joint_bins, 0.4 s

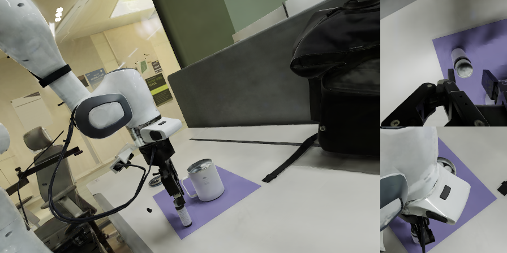R joints -52 13 27 -155 -19 166 20, 377 -142 84, 1 0 -100, 47 89 1, 42. Camera 174 -697 364, 48 85 -20, 76 -52 -38

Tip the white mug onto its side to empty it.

135 115 147 140 155 104 128 121
